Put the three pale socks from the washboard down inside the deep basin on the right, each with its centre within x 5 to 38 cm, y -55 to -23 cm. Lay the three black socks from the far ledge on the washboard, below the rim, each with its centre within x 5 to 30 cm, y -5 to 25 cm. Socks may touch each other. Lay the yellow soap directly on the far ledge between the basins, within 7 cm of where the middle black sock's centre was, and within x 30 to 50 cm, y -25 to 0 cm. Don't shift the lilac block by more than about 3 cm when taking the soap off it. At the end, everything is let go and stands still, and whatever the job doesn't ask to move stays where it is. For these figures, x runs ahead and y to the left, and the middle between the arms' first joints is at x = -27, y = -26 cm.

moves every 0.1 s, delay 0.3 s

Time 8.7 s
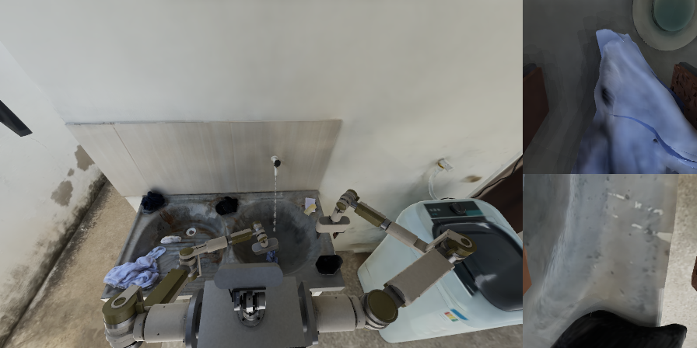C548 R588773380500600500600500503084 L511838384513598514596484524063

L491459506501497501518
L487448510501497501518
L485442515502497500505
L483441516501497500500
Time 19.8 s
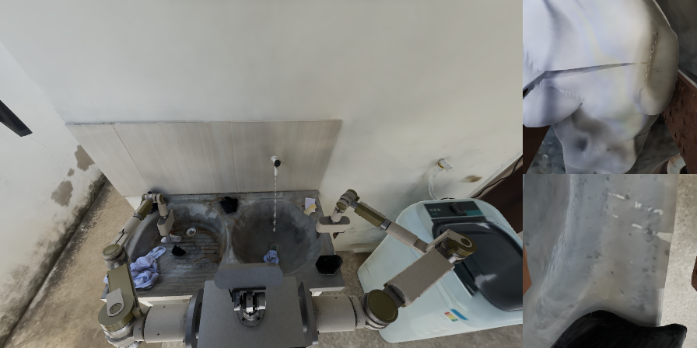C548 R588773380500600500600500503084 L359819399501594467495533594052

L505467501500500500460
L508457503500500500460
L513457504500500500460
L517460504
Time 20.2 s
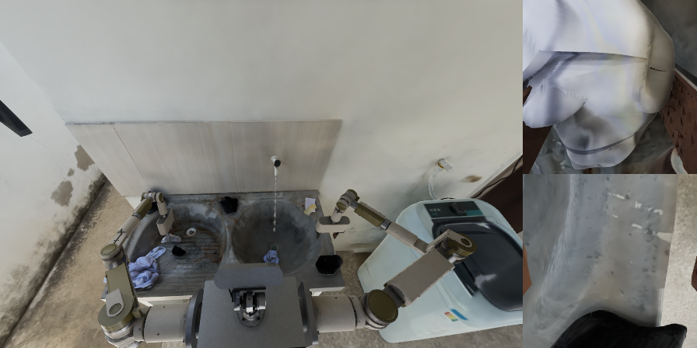C548 R588773380500600500600500503084 L359814399501594466495534594050

L516471503
L513480502
L506490501
L501497501
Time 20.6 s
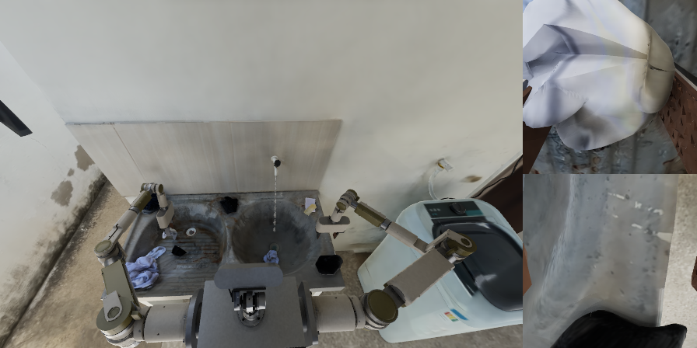C548 R588773380500600500600500503084 L365797400501594466495534594050

hold
hold
hold
L511493501502504499490
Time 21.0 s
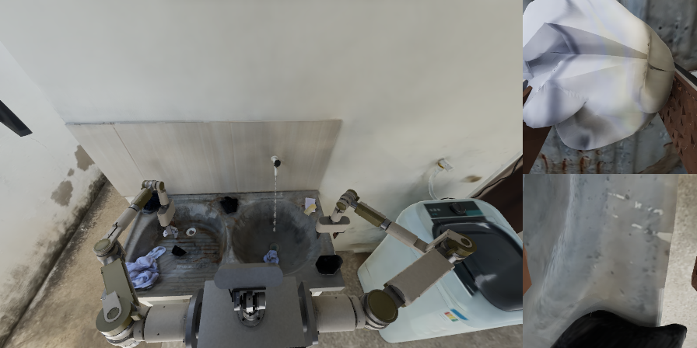C548 R588773380500600500600500503084 L367794400501594466495534594050

L521485502504508498490
L536477503506513497490
L547472503508517497490
L555472503509520496490
L558474503509521496490
L561479502509521496490
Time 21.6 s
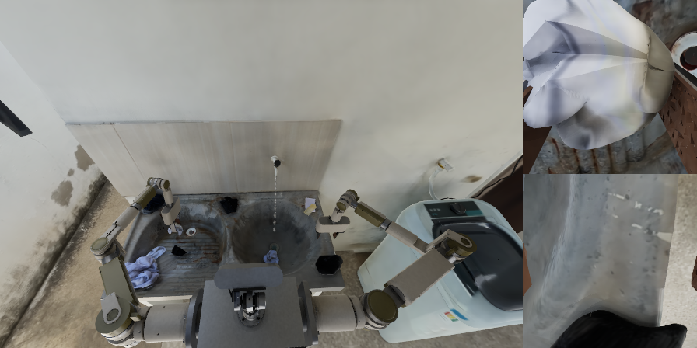C548 R588773380500600500600500503084 L378787401499596473510527596050

L563483501509521496490
L564489500509520496490
L565493500509520496490
L565497499509520496490
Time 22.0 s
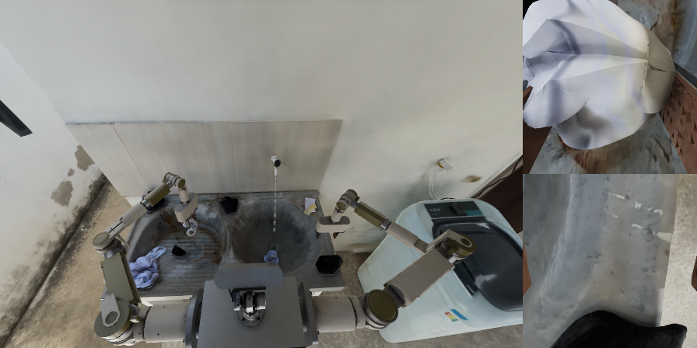C548 R588773380500600500600500503084 L403777403498599487540513591050

L565500499509520496490
L565501499509520497490
L566500498509520497460
L566501498509520496460
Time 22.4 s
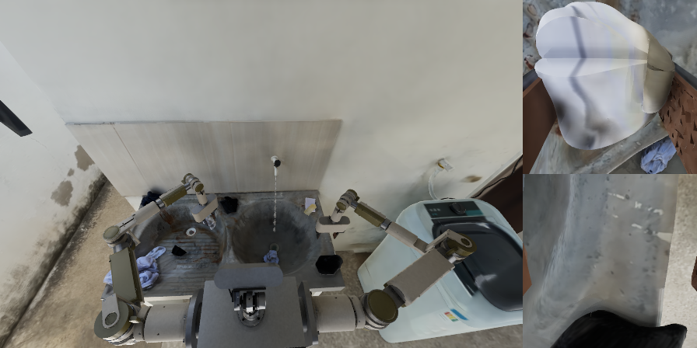C548 R588773380500600500600500503084 L430775405502600501565498576049

L565503498508520496460
L565509498509522496490
L564513498510523496490
L560522497508519496490
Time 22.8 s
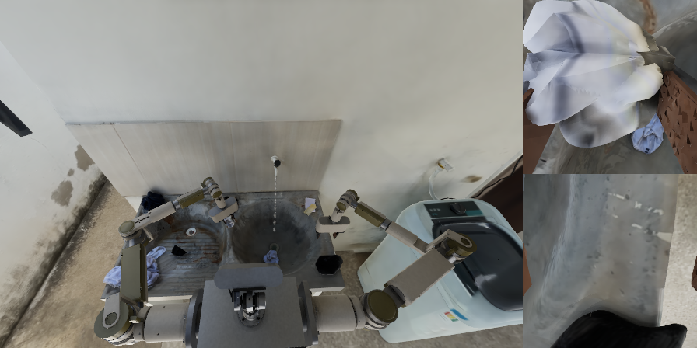C548 R588773380500600500600500503084 L458775406509599513584485552048

L558530498506515497490
L550541497503508499490
L543548497
L534555497
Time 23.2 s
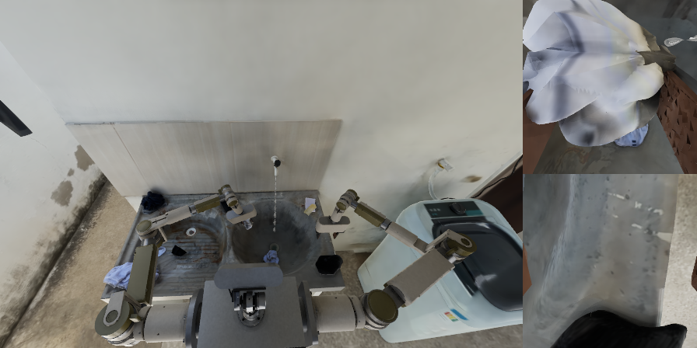C548 R588773380500600500600500503084 L484782407520595522594475522048

L527559497
L523560497
L522559497
L517547497
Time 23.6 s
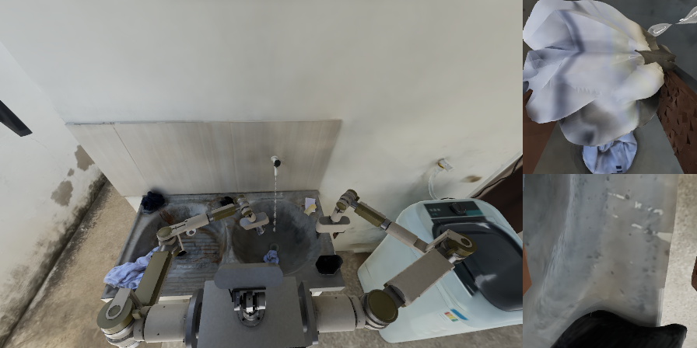C548 R588773380500600500600500503084 L500803408521595523595474518048

L512535498
L508525500
L506521499
L505518500
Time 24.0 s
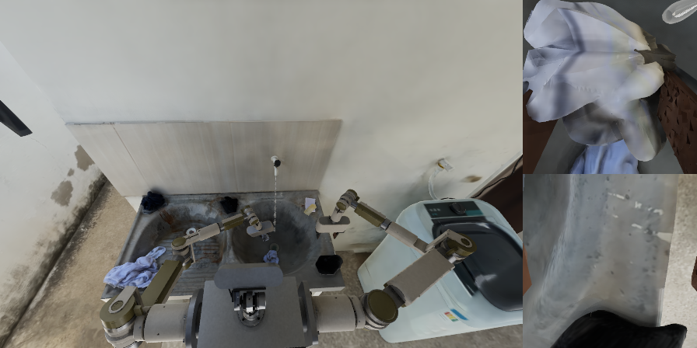C548 R588773380500600500600500503084 L507825408522595523595474518048

L504517500
L502510500
L501503499
hold
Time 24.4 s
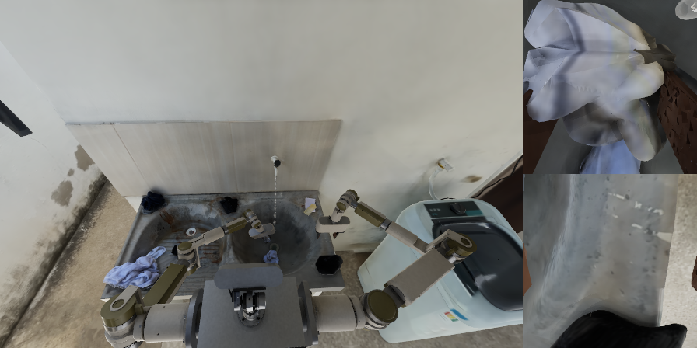C548 R588773380500600500600500503084 L510833409522595523595474518048

hold
hold
L500500500500500500522
L500500500500500500522
L500499500500500500515
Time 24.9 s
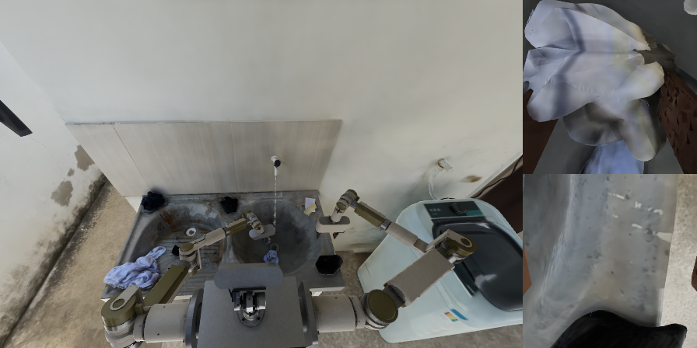C548 R588773380500600500600500503084 L510835409522595522595474518048

hold
L498487501500498500500
L495475501500497501500
L491459503500496501515
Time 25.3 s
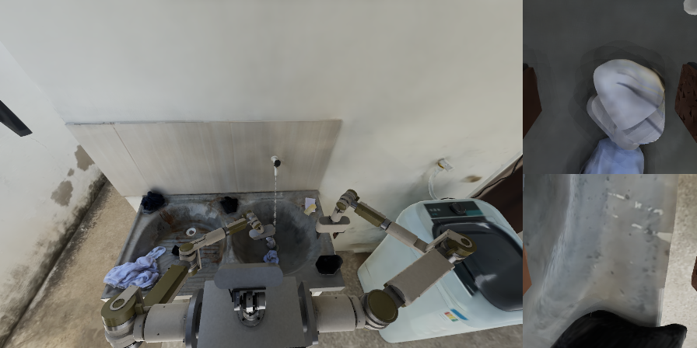C548 R588773380500600500600500503084 L510835409522595523595474518069

L487448504499495501515
L483442506499495502500
L482440506500494502500
L480440508500494501500
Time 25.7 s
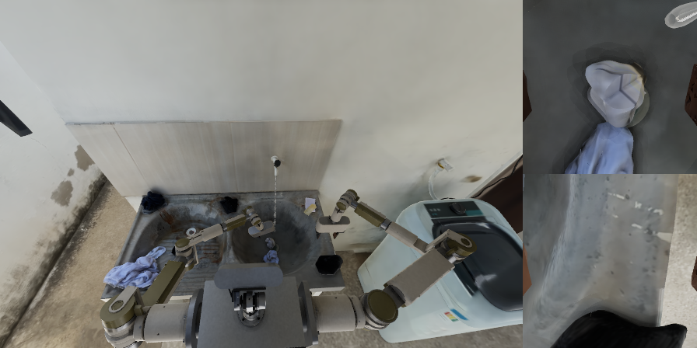C548 R588773380500600500600500503084 L507822409519596523594476523082

L477441509500494502500
L468447515500493502500
L463452519500493502500
L456461526499492502500
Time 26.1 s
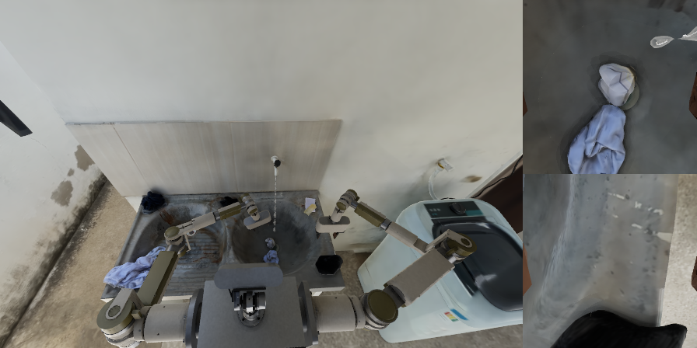C548 R588773380500600500600500503084 L499798410514596523592479532084

L453467529499492502500
L449475531500492502500
L449480532500493502500
L447483533499493502500
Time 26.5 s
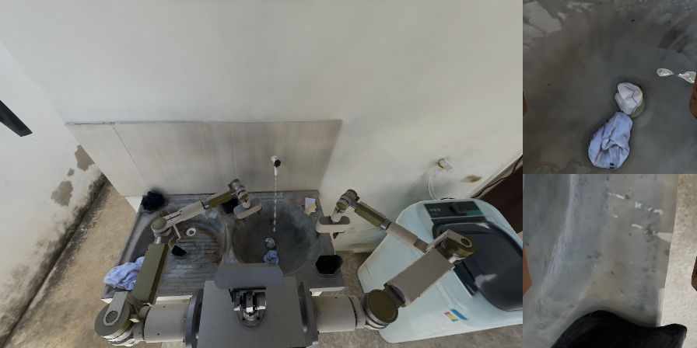C548 R588773380500600500600500503084 L483780418509597522589482542084

L447484534499493501500
L450486532499494501500
L453487530499494502500
L465490522500495501500
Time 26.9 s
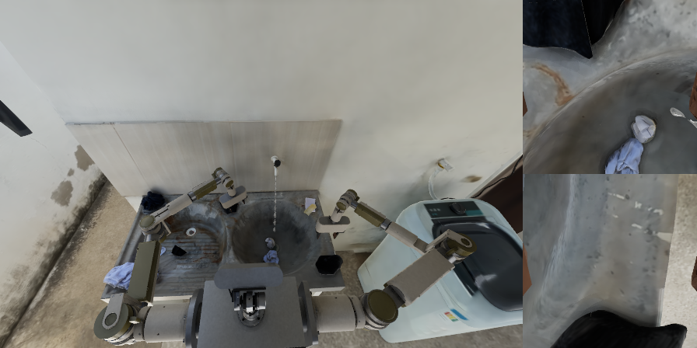C548 R588773380500600500600500503084 L461772430504597522585485551084

L476493515500496501500
L488496507
L497498502
hold
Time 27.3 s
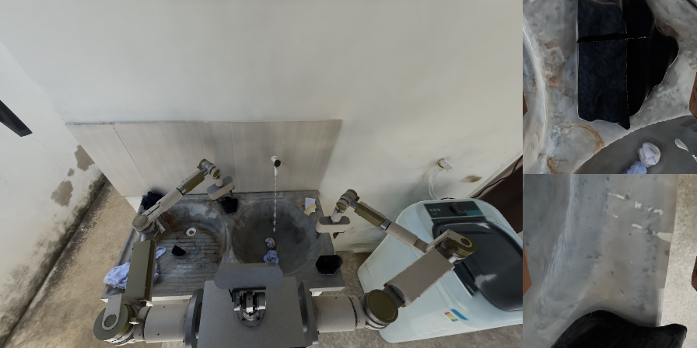C548 R588773380500600500600500503084 L443767441500598521581487557084

hold
L503511498500501498478
L505521497501502496478
L504532496501502494491
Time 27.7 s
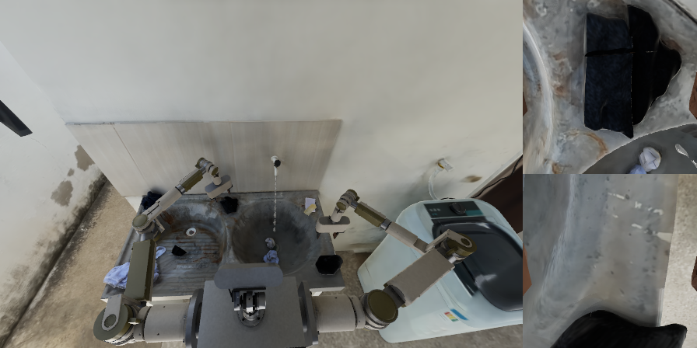C548 R588773380500600500600500503084 L441766442500598521580488558084

L505538495502502493500
L503531496501501495500
L501522497
L500517499
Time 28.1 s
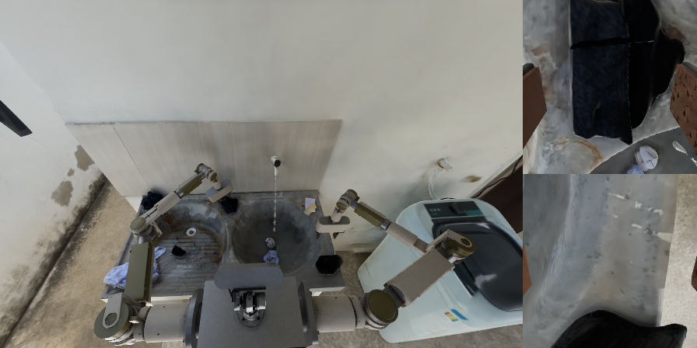C548 R588773380500600500600500503084 L444776441507597523581481555064

L500516498
L500515499
L500515500
L500509500500500499460
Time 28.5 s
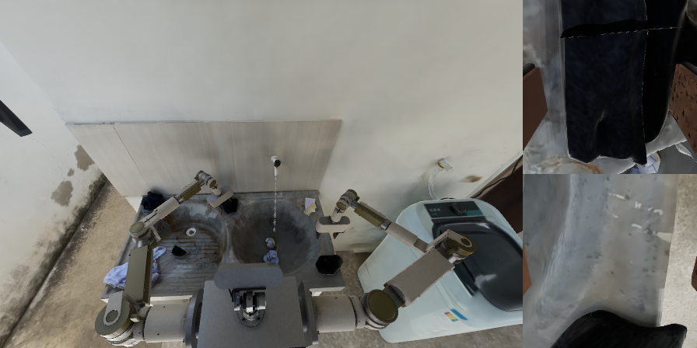C548 R588773380500600500600500503084 L445785440511597524581478555063

L500504499500500499460
L499501500500500500460
L500500500500500500460
L500500500500500500460
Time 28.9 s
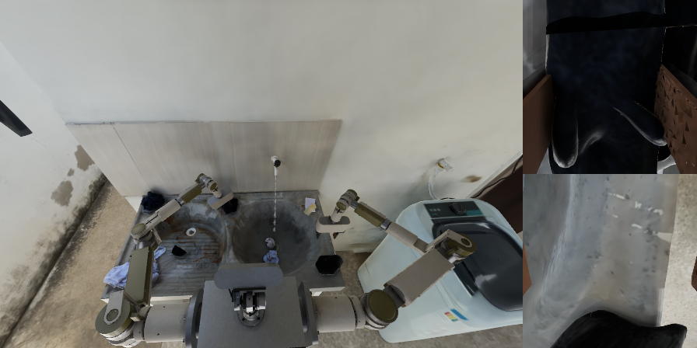C548 R588773380500600500600500503084 L445790440511596524580477555045

hold
hold
hold
hold
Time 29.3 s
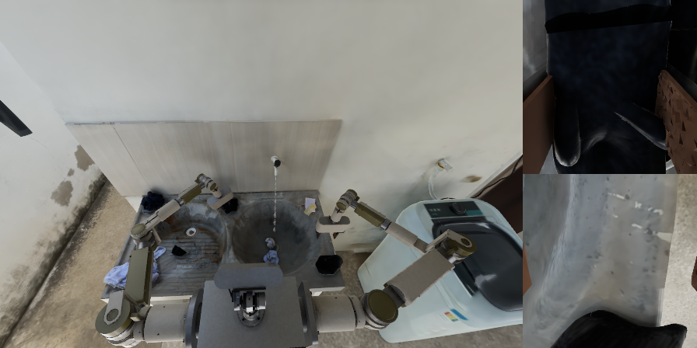C548 R588773380500600500600500503084 L445790440511596524580477555043

L500487499
L500474498
L496460493
L492452487
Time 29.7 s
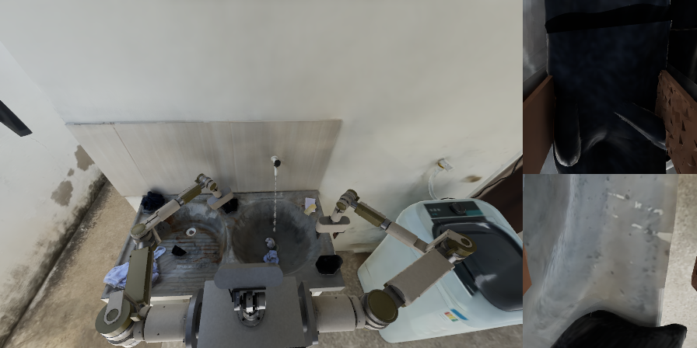C548 R588773380500600500600500503084 L445789440511597524581477555043

L491461486
L492474487
L495488493
L497496499
